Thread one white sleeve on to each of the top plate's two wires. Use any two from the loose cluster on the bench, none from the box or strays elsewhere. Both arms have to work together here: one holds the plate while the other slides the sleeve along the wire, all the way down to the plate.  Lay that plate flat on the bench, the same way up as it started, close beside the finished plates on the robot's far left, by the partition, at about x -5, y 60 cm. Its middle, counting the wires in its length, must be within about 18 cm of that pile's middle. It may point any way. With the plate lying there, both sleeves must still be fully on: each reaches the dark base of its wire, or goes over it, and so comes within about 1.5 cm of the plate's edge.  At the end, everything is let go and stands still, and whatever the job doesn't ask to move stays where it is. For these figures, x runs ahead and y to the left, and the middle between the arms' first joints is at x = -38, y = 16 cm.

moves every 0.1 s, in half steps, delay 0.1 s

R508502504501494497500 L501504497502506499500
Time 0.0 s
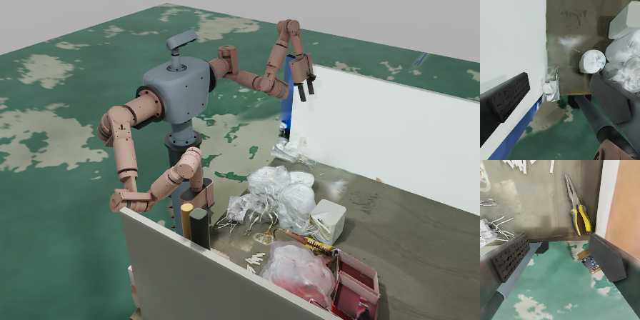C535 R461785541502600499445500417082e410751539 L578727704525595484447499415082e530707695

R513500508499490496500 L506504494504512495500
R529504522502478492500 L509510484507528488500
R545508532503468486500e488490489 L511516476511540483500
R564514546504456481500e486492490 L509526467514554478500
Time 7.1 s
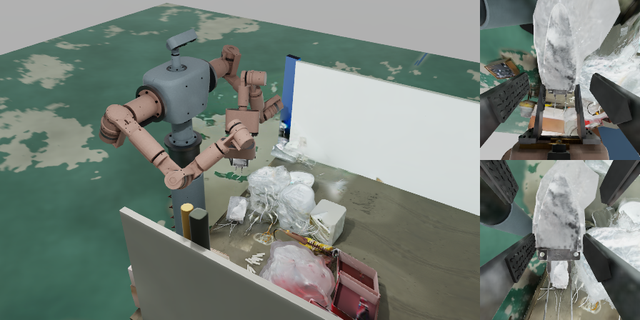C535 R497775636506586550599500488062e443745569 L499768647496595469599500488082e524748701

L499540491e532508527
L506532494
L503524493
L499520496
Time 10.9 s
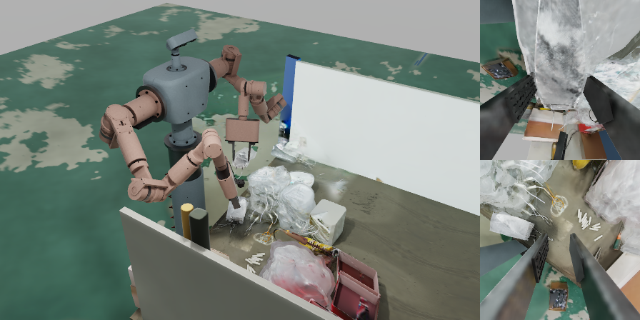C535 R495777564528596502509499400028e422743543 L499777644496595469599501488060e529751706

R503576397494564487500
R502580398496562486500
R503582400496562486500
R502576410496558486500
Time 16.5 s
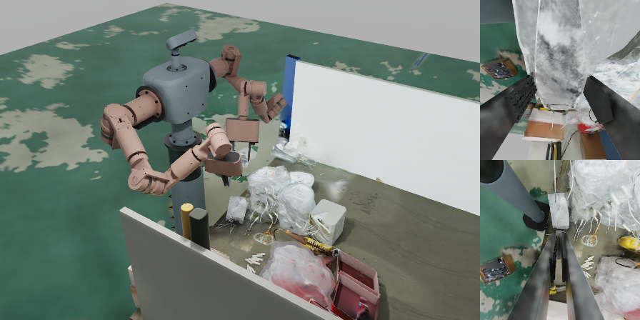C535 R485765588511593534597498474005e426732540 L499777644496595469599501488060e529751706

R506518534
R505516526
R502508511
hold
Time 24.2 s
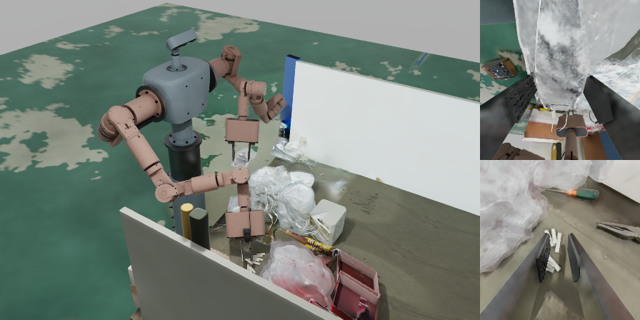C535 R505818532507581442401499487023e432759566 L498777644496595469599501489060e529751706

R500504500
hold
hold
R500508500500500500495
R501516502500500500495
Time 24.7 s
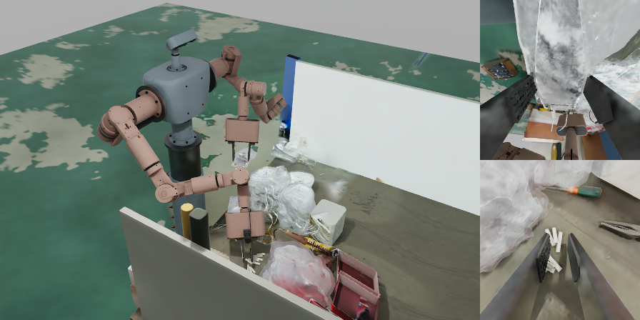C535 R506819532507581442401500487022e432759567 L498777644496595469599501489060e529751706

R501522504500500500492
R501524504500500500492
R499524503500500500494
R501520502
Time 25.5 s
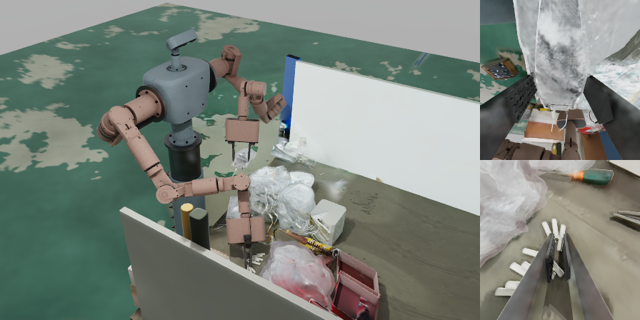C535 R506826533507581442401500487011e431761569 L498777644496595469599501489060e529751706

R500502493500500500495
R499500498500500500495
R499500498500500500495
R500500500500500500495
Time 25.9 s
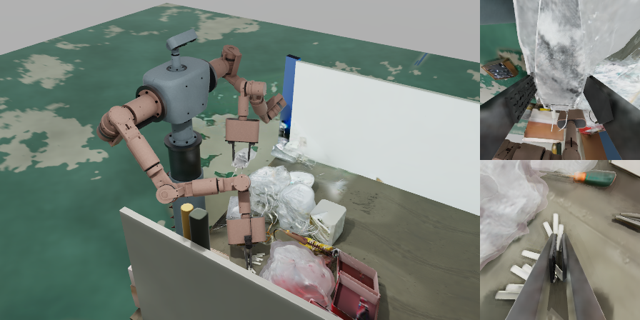C535 R507826532508581442401500487006e431761569 L498777644496595469599501489060e529751706

R500500500500500500495
R499502498500500500506
hold
hold
hold
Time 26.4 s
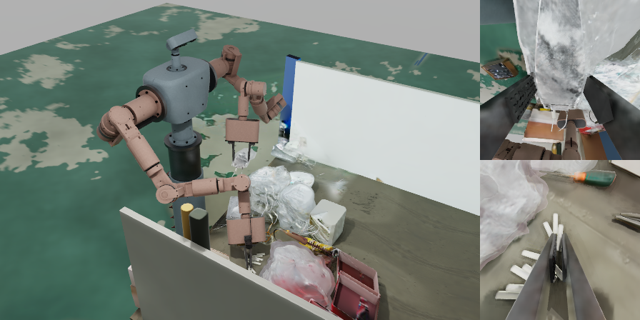C535 R507826532508581442401500487006e431761568 L498777644496595469599501489060e529751706

R500500500500500500514
R500500500500500500505
hold
hold
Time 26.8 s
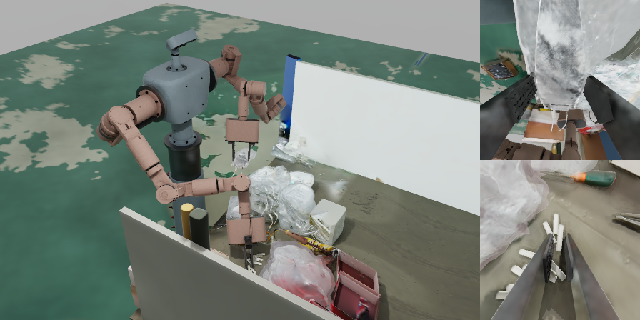C535 R507826532508581442401500487013e431761569 L498777644496595469599501489060e529751706

hold
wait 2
R501500494500506500500
R501500490500512500500
R503502493500508500495
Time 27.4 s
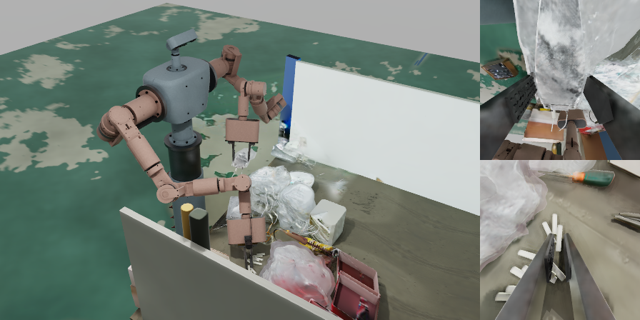C535 R507826532507581442401500488012e432760569 L498777644496595469599501489060e529751706

R500500500500500500500
R500500500500500500500
R494498487
R501490497
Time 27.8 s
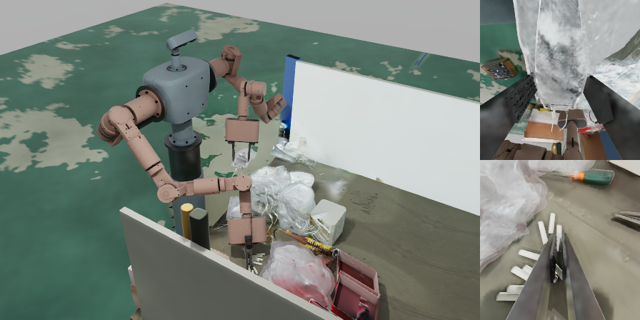C535 R507826531506581442401500490006e433760569 L498777644496595469599501489060e529751706

R500486500
R501490502
R502494499
hold
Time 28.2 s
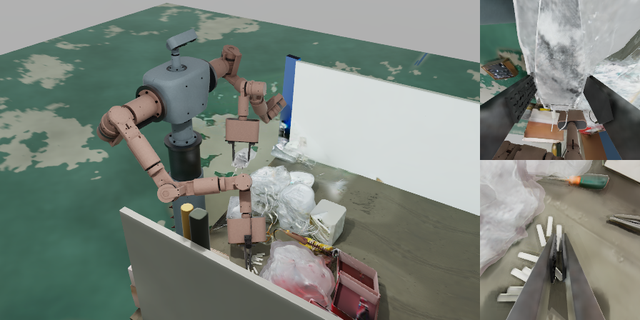C535 R506825531505581441400499491006e433760569 L498777644496595469599501489060e529751706

hold
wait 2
R501488502500500500495
R500474500500500500495
R496456512505486504500
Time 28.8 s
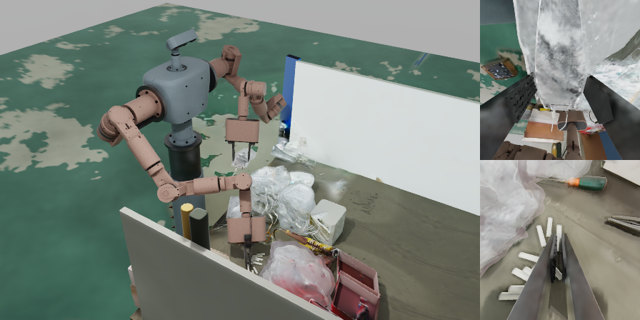C535 R506823531505581442400499491005e432759568 L498777644496595469599501489060e529751706

R491446523508474509500
R483442536513456513500
R477440549518440517506
R472436555522432519500
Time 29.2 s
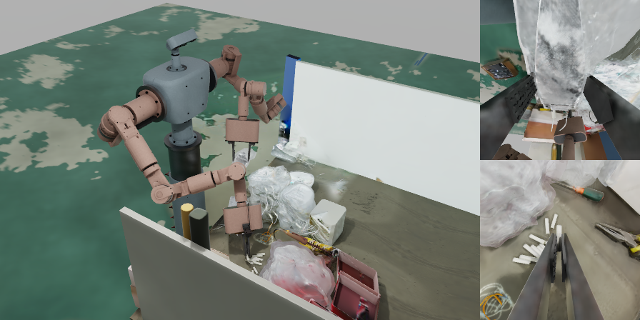C535 R504813538512586451407493465005e429757561 L498777644496595469599501489060e529751706

R471432560524428522500
R471430560522426519500
R472428562522426514500
R470428563521424510500
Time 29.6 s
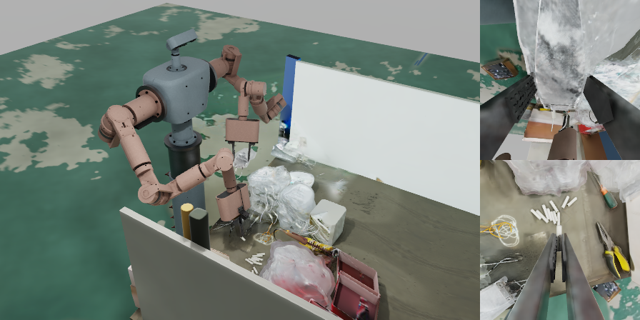C535 R498799552518595475442490419005e424750549 L498777644496595469599501489060e529751706

R470426563521424506500
R470426563519424499500
R471426565518422495500
R471428565517424489500
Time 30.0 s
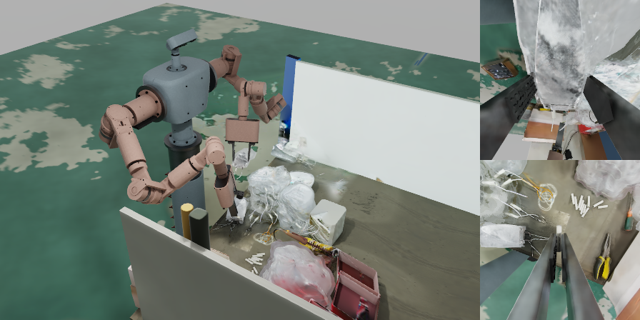C535 R492785566522597502497503400005e420743542 L498777644496595469599501489060e529751706

R470430563517426486500
R471436558516430484500
R476440554516436484500
R481450547516448487500
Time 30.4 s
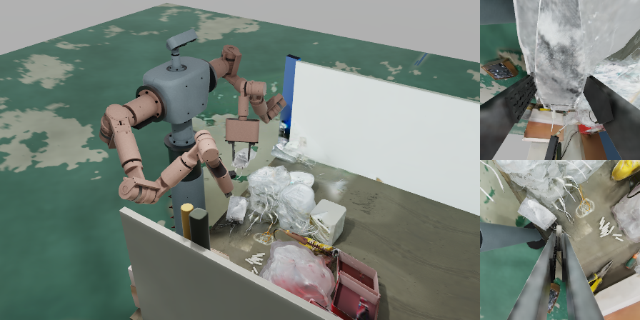C535 R486771579524593526550511414005e417739538 L498777644496595469599501489060e529751706

R483458540512456489500
R489470534509466492500
R494480531507474493500
R508502533505484497500
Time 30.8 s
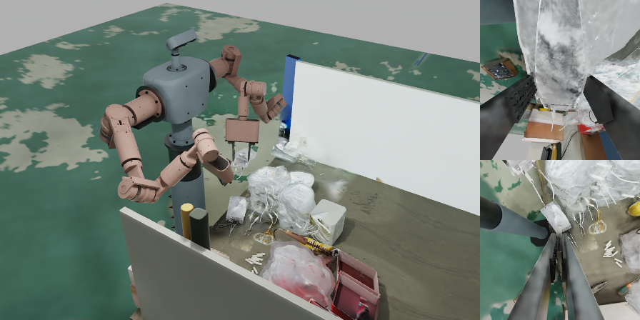C535 R482763587521589540574512434005e418738537 L498777644496595469599501489060e529751706

R522520536502494499500
R520522530
R512516521
R507508510e503496501
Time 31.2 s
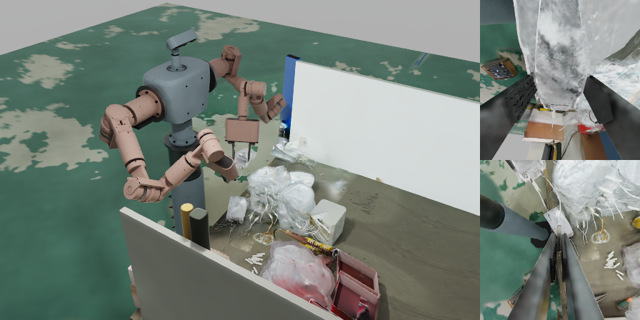C535 R485765593520588543578512438005e421740540 L498777644496595469599501489060e529751706

R502502503e499494496
hold
hold
hold
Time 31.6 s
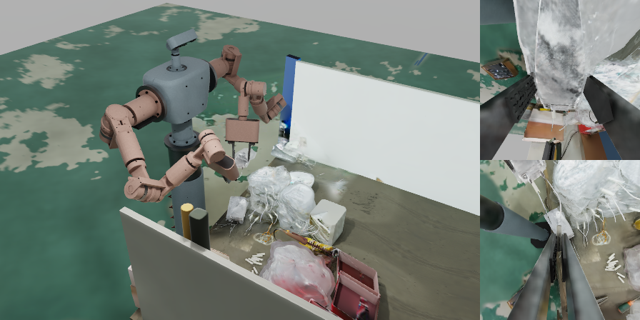C535 R486766594520588543578512439005e421740540 L498777644496595469599501489060e529751706

R504508507
R511514512
R512516514
R509516513
R506510508
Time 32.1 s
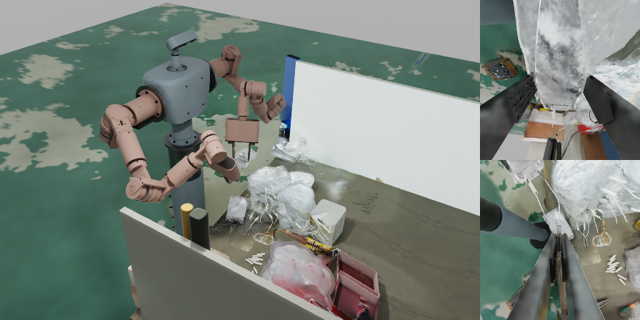C535 R488768596520588543578512438005e422741541 L498777644496595469599501489060e529751706

R502504503
hold
hold
R503502505
R508504512
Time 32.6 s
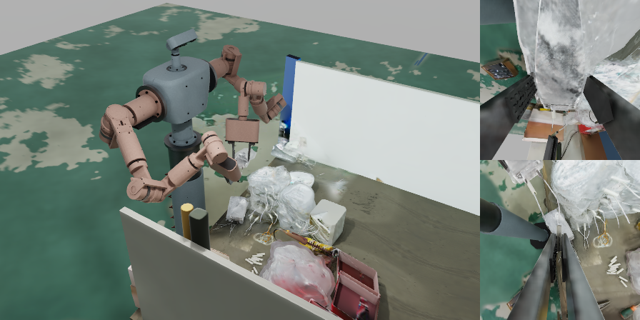C535 R488769596520588543578512438005e422741542 L498777644496595469599501489060e529751706

R510504515
R513502516
R513502516
R510502515
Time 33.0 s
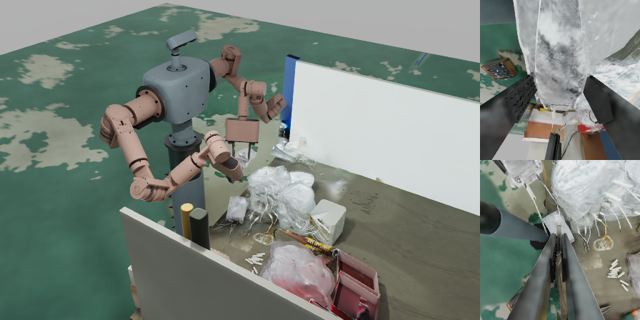C535 R490770599520588543578512438005e424742544 L499777645496595469599501489060e529751706

R506502508
R503500505
hold
hold
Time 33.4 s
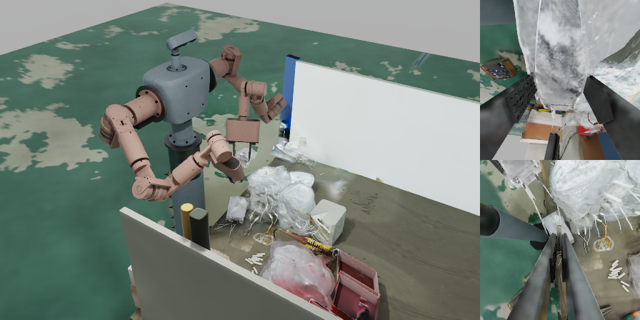C535 R491771600520589542577512438005e425742544 L499778645496595470600501490060e530751706

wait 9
R494496494
R486494486
R481494479
R478494474
R482496476
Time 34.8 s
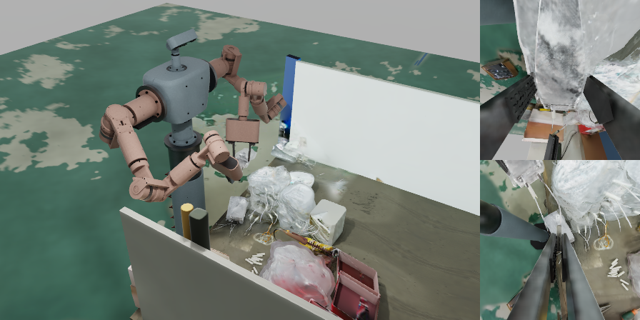C535 R489770598520588543578512438005e423742543 L499778644496595469599501488060e530751706

R486496483
R493498490
hold
hold
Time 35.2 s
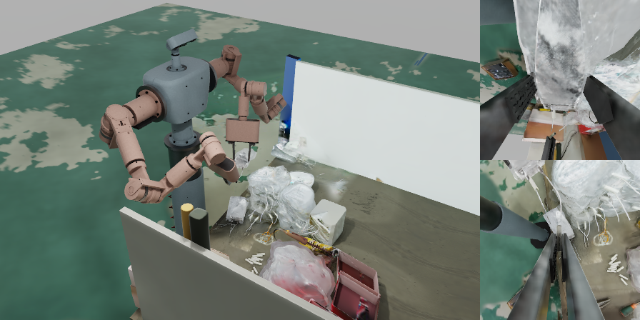C535 R486769595520588543578512438005e421741541 L499778644496595469599501489060e530751706

hold
R506502506
R513504508
R513504508
R511502509
R506502506
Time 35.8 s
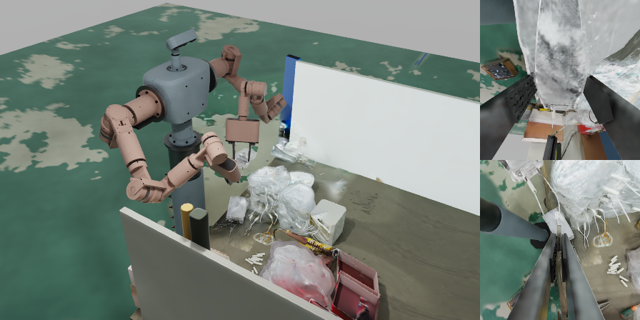C535 R488770596520588543578512438005e422742542 L499778644496595469599501489060e530751706

hold
hold
hold
R504500507
R508500512
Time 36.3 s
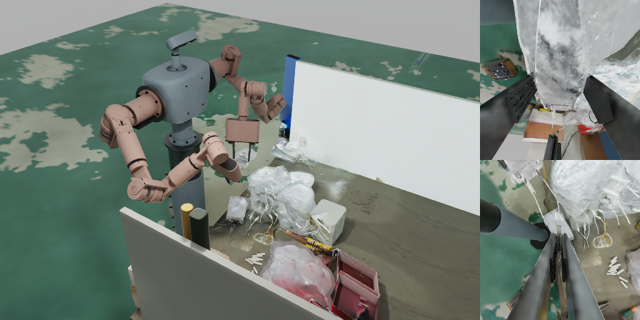C535 R489770597520588543578512438005e423742542 L499778644496595469599501489060e530751706

R510502515
R511502517
R510502515
R509502513
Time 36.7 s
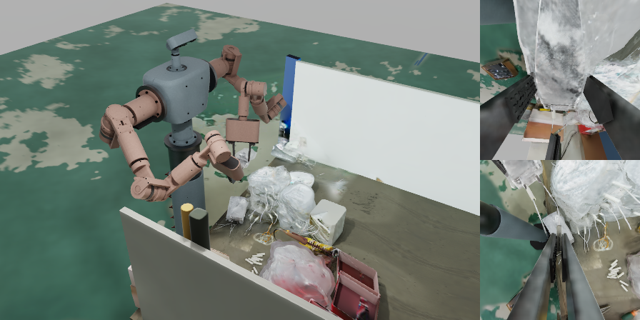C535 R491770599520588543578512439005e424742544 L499778644496595469599501489060e530751706

R506502508
R502500503
hold
hold
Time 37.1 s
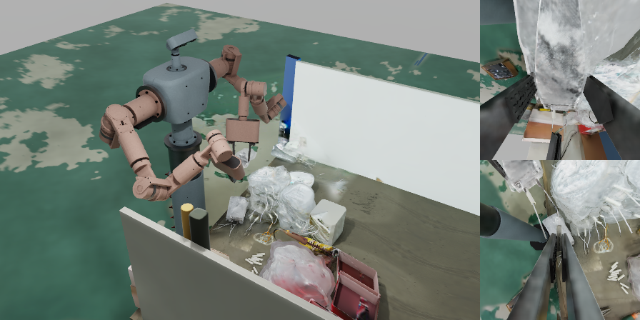C535 R492770601520588543578512439005e426742545 L499777644496595469599501489060e530751706

R503502505
R508504512499498498500
R510504515499494498500
R512502514499490498500
R512502514499490498500
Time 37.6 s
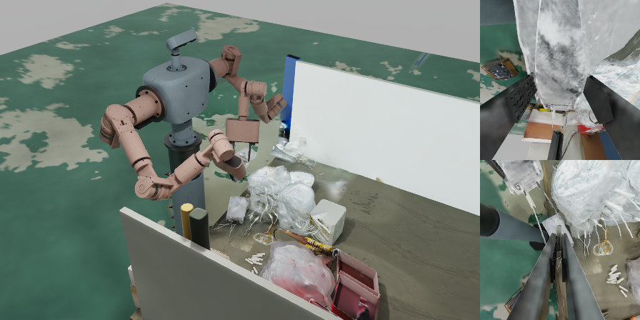C535 R493771603520588543580511441005e427742546 L499778645496595470599501489060e530751706

R510502515498492501500
R508502516499488503500
R508502516498486501500
R508502516498484504500
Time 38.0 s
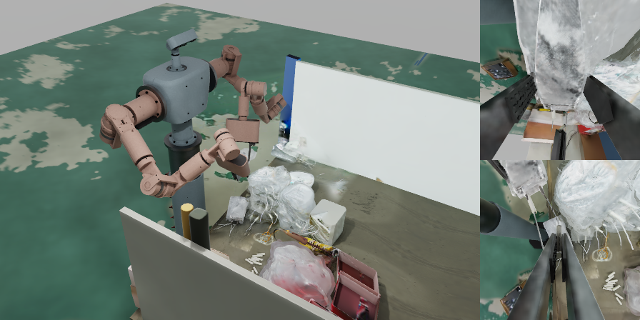C535 R495772606516589543584511447005e431740549 L499778645496595470599501489060e530751706

R509502518498478504500
R509500518499476503500
R509500518499476503500
R509502521501476502500
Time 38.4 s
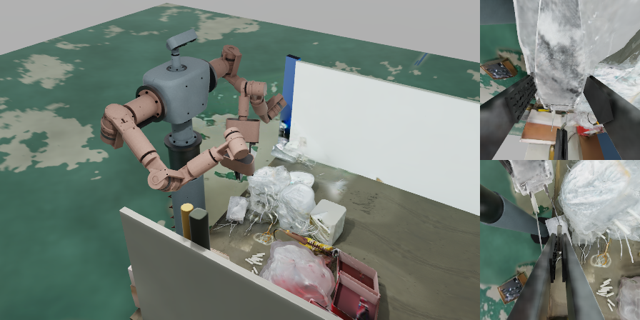C535 R497773607507590543590513459006e436736553 L499778645496595471600501491060e530751706

R508500523503476501500 L499498496
R506500527506476501506 L498498494
R507500532507474500500 L498498494
R507500539512476499500 L498496494
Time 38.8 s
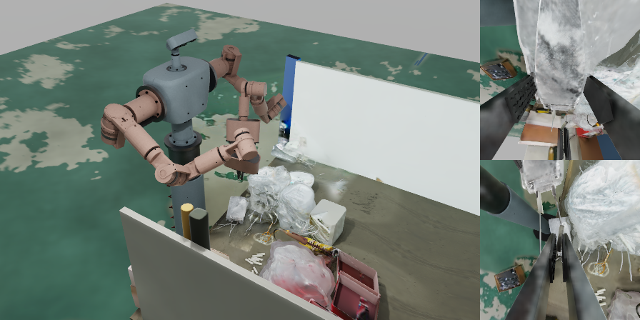C535 R498774610498589545596515474007e441733557 L499778646496596472600501491060e530751706

R508500545513478498500 L498496494
R507500539510484501500 L498498494
R503500534508488502500 L499498496
R501504526504492502500
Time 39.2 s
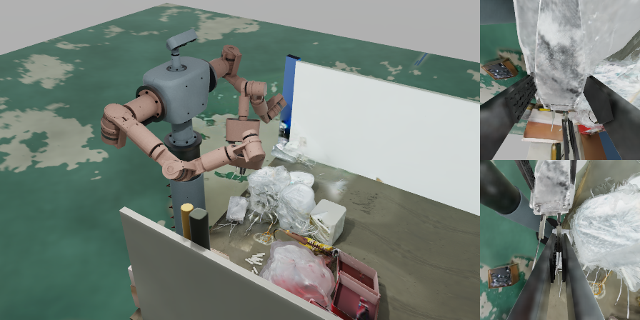C535 R500774619492585551598515491005e445733563 L499777644496595469599501489060e530751706

R502504525
R503504522
R502504518502498499500
R501502509
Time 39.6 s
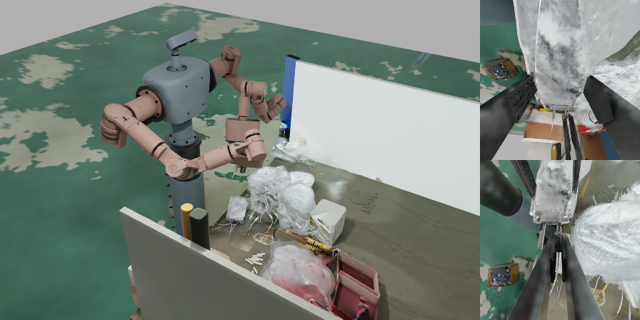C535 R500774623490585552599516493005e447733566 L499777645496595470599501489060e530751706

hold
hold
hold
R500500500500500500515
R500500500500500500515
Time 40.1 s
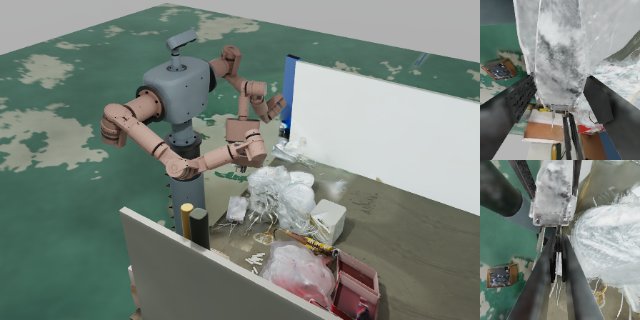C535 R500774624490585552599516494009e447733566 L499778645496595470599501489060e530751706

R500500500500500500507
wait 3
R501488497
R501476494
R499454481
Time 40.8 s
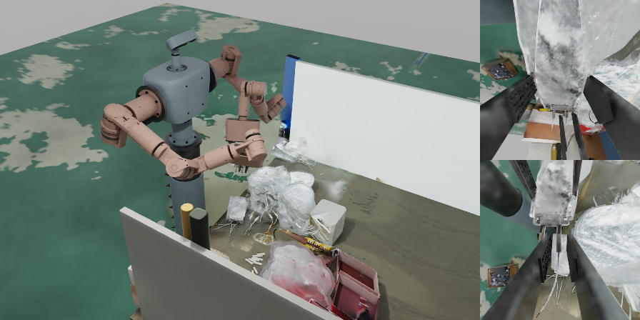C535 R500774624490585552599516494020e447732566 L499778645496595470599501489060e530751706

R499434469 Le515488504
R485438438 L502488506498498501490e519482504
R473452412 L506476513498496501490
R463464395 L506460520495490503490
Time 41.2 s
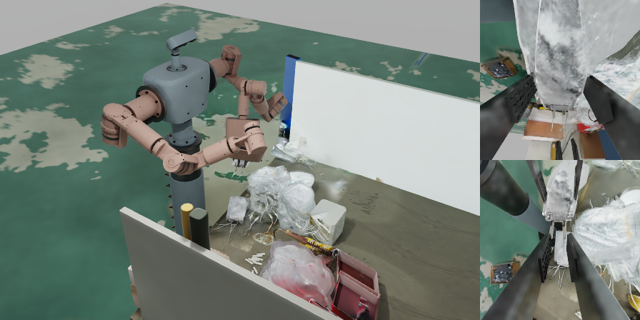C535 R498762615490585552599516495020e447725562 L499776645496595468599501490060e532749706

R459468388 L508448526493486504490
R461472391 L506460520495490503490e526470502
R464472399 L503474512497494502490e528470506
R470478419 L504488507
